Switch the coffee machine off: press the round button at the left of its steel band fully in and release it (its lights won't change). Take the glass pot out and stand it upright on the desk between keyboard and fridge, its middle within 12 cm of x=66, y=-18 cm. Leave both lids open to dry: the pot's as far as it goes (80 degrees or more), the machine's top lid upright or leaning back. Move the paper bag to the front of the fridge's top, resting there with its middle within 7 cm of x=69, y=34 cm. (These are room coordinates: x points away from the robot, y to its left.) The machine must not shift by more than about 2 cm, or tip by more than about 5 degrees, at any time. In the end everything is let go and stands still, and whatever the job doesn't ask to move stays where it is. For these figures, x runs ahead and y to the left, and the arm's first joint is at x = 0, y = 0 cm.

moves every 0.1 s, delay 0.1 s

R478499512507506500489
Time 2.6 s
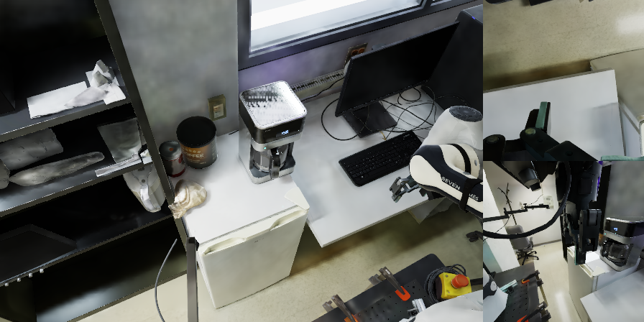C554 R622732381498600493403497476088e635632271

R457499523513513499489
R437499532519518499480
R427499534521521499488
R425500535521521499478
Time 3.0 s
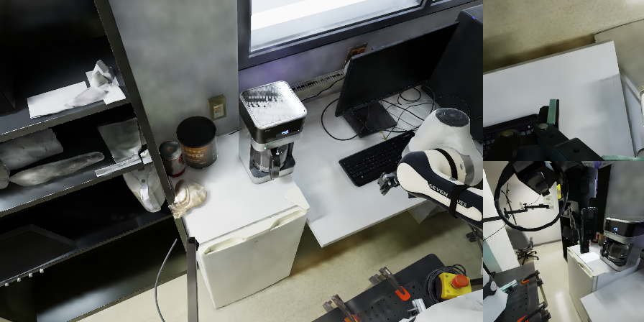C554 R610731389500600507401501487070e633632271

R427501535521521500488
R430503537520517499478
R434505539520514498488
R435507542520508497480
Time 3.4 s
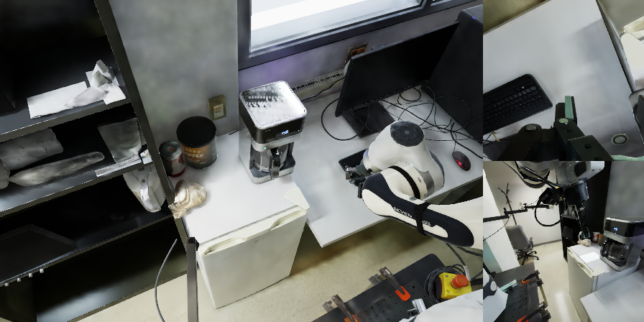C554 R587731398503596529400502506049e627631275

R434509545519503497488
R432512547518497496481
R430514547517492496490
R428517547515486495483
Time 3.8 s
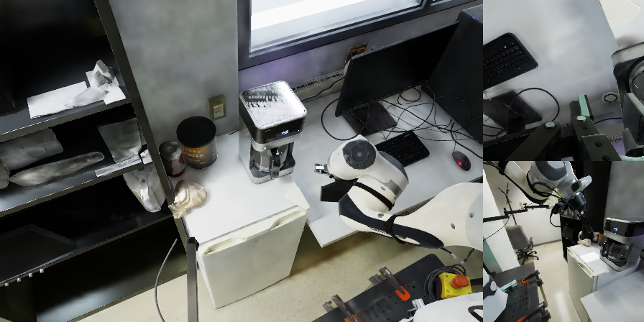C554 R567733408508587548400506507028e619630286

R426519547514481494492
R425521547513478494485
R423522548513475494493
R422523548512474494486
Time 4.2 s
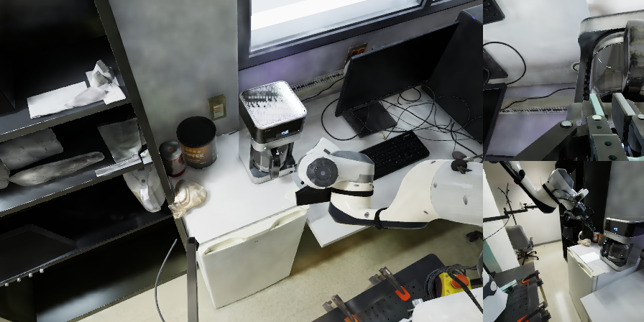C554 R547738418505578563402516488011e614631305

R422524547512474493492
R442517536509482495495
R463510525506491498500
R482503517504497499500
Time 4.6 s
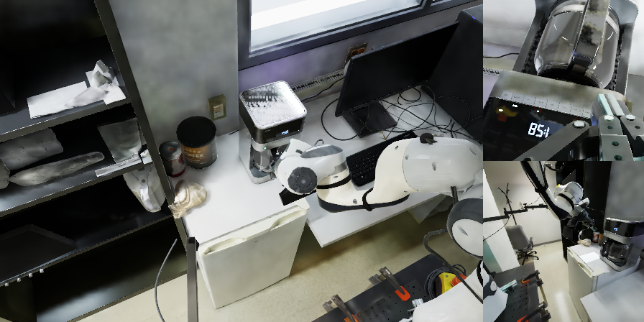C554 R528745428493572569409524466000e611637324

R492496512503499500500
R496493509503500500500
R498494507503500499500
R499496505
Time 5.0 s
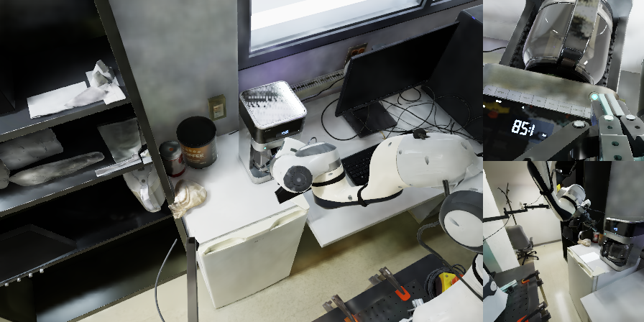C554 R525746431491571570410524465000e610639328

R500499503
hold
hold
hold
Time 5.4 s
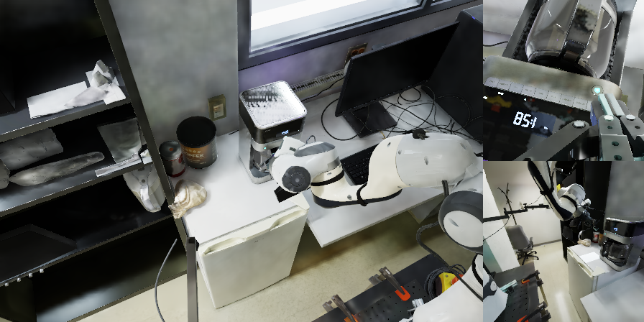C554 R525745432492569571410526465000e609639328

hold
hold
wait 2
R497510510
R494521520500500501500
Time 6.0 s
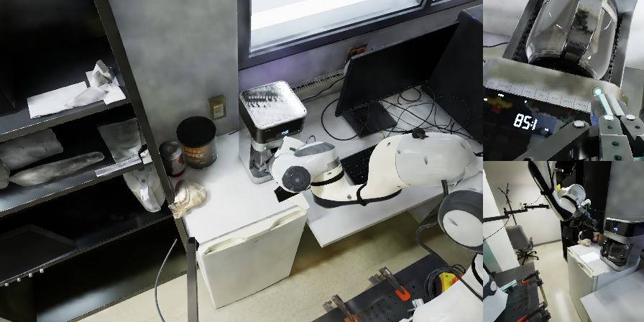C554 R525745432492570571410526465000e609640329

R493523522
R491528525
R490527525
R489523523
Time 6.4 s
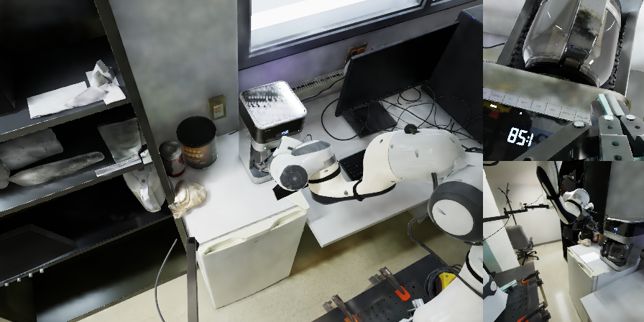C554 R525751438492569572410526465000e608644335

R490518519500500502500
R491512517
R492507516
R493504514
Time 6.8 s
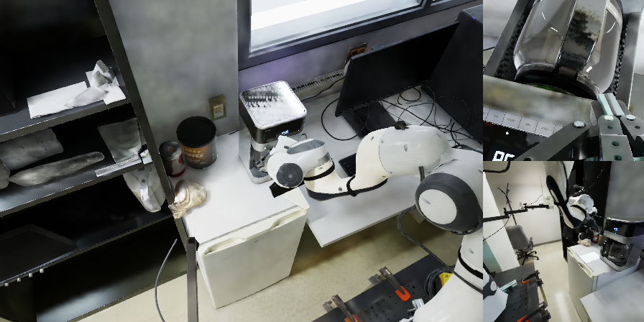C554 R523757443492569571409525466000e606649342

R494502511
R494501510
R494500509
R495499508
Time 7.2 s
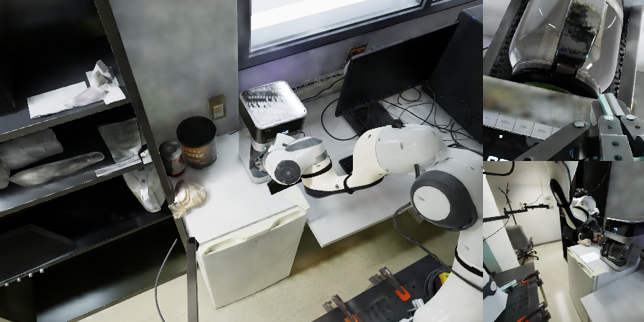C554 R521758446491569572409523466000e606651344

R496499508
R496500508
R497500507
R498500505
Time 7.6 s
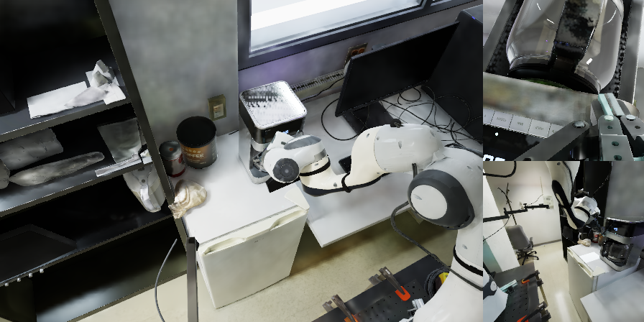C554 R520758448491569572408523467000e605652346

R498499504
R498499505
R499499505
R499499505
R499499505
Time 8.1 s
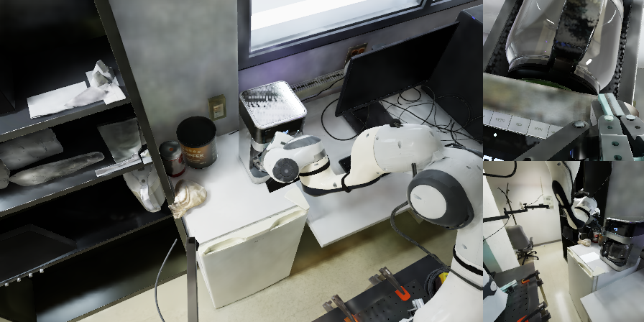C554 R520758448491569572409523466000e605653346

R498499504
R498499504
R498499504
R498499504
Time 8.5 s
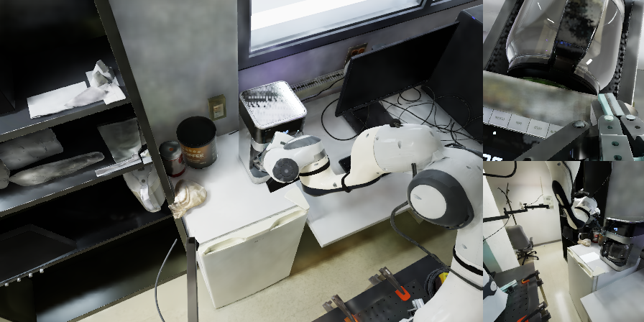C554 R520758448491569572409524465000e605652345

R498499504
R498499504
R498499504
R498499504
R505494494500500500500
R512489484501500499500
R521470487506499496500
R530452491510498494500
R536438496513497492500
R539433498514497491500
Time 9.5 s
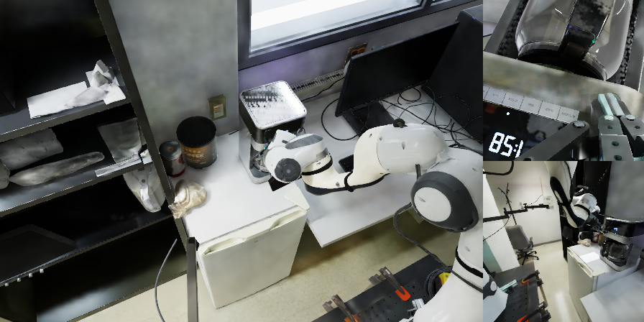C554 R522752449492566575411528465000e606650342

R531444501511498493500
R521460501506499495500
R513478502503499496500
R508489505
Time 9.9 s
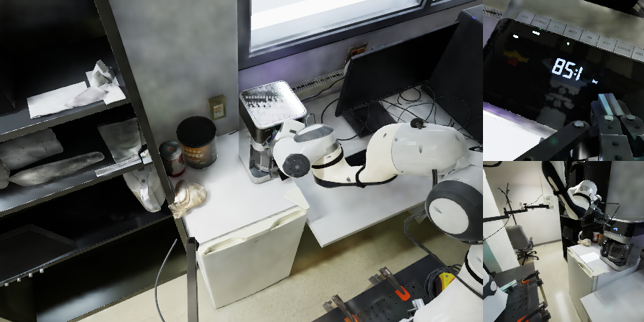C554 R527736452493558581413537467000e608643335

R507493504
R507493504
R507489504
R507486504
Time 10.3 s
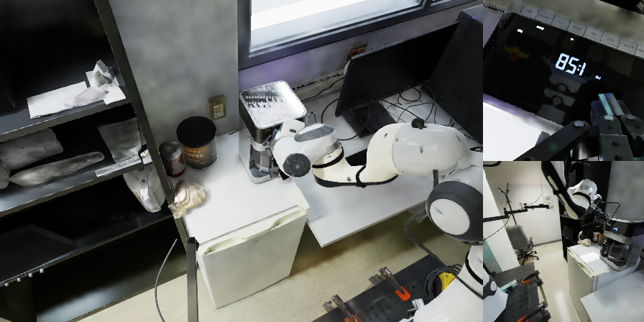C554 R528736452493557582414538466000e608643334

R507481504
R507477504
R507473504
R507470504
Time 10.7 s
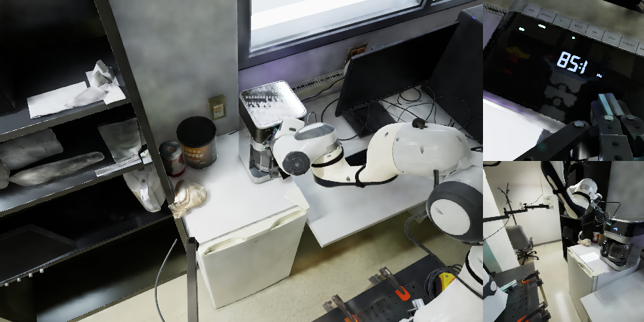C554 R528735452494558581414538466000e608643334

R506467505
R506465505
R503461510
R501458514
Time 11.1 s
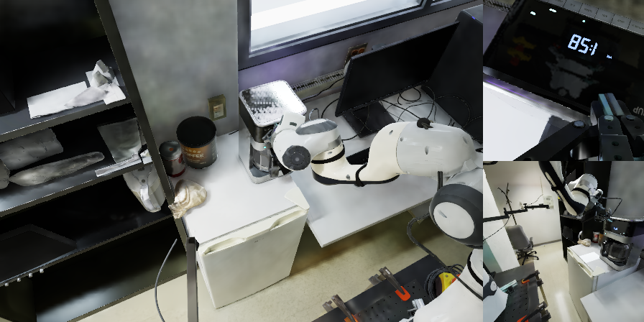C554 R528729453495558581414539467000e609642332

R498452519
R496451521
R493447524
R491445526
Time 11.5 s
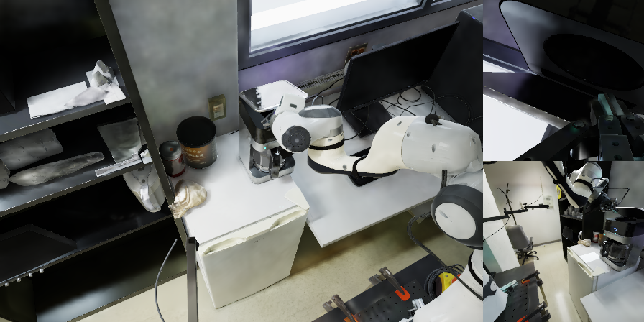C554 R526715460495556582414539468000e609641332

R488449531500500500500
R485454536501500501500
R483465540503499501500
R481474542504499501500
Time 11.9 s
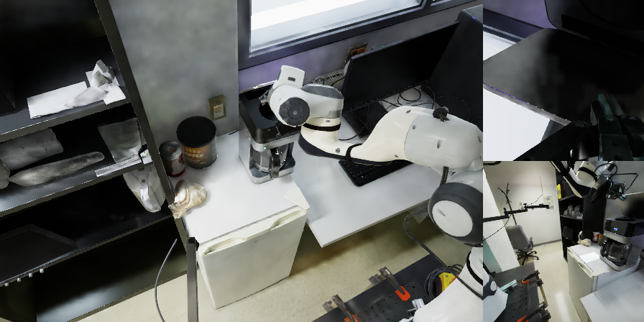C554 R524697470495554584414540469000e608643334

R481483538503500501500
R480488540504500501500
R479489542505500500500
R480489542506500500500
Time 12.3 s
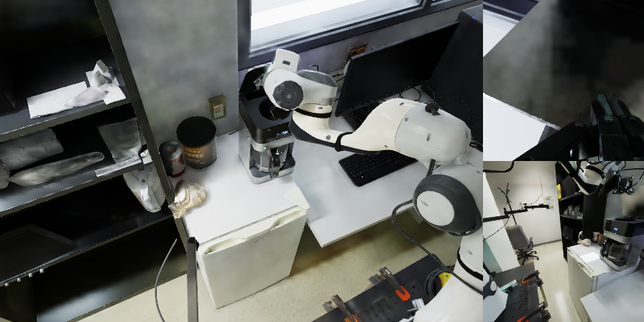C554 R520691481494551586413540470000e605650342

R482492540506500500500
R484495535506499500500
R486496531505499500500
R488496526505500500500
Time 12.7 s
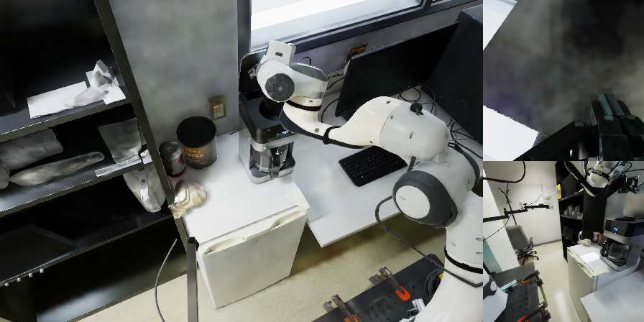C554 R515689491494546588413541472000e600658349

R491496518504500500500
R493496515503500500500
R494496512
R495495512503500500500
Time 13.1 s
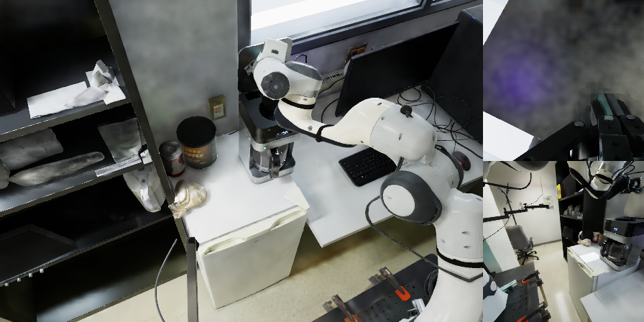C554 R513690496493544590413542473000e597665353

R496496512
R496497511
R496497511503500499500
R497497509
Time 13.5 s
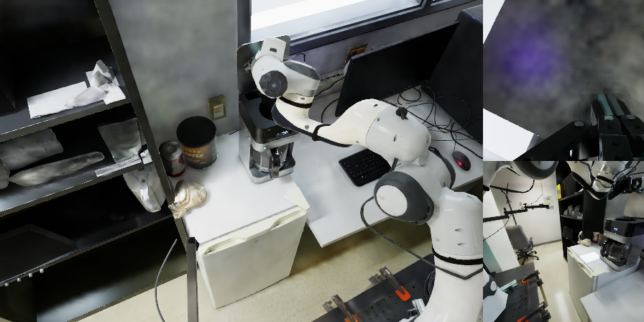C554 R512689499493542590413542474000e595669355

R497497506
R498497504
R500496502
R501496501
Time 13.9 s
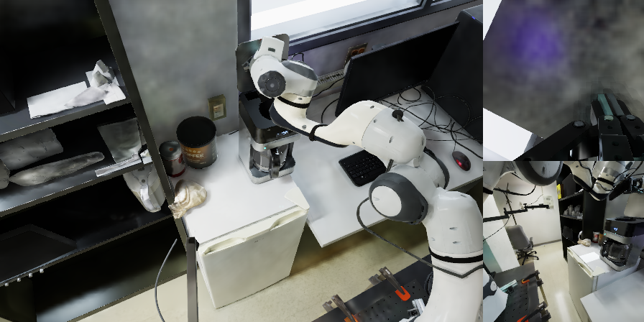C554 R511690501493541591413542474000e593671356

R501496501
R501497500
hold
hold
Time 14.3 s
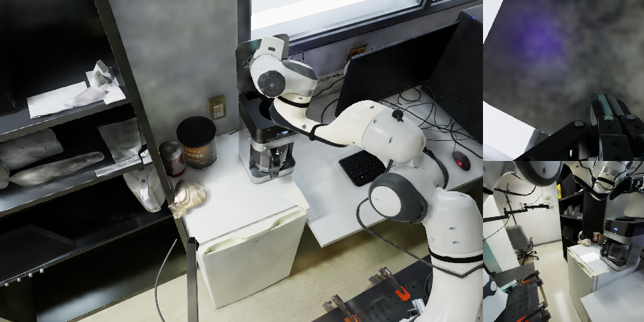C554 R511689501493541591413543475000e593671356

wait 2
R507502481
R509504475
R519507452
R530509432
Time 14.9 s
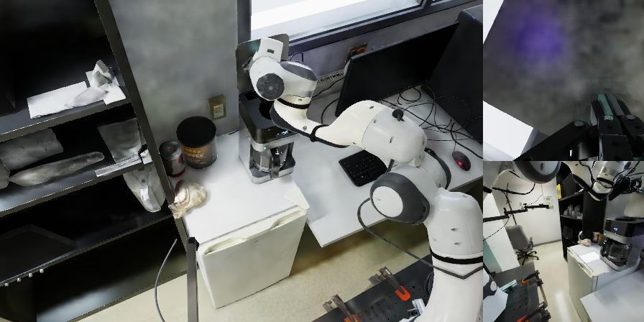C554 R511689499494540592414545475000e594668354

R539512416498500503500
R548522406495501505514
R553533401493503507507
R554550403489505512517
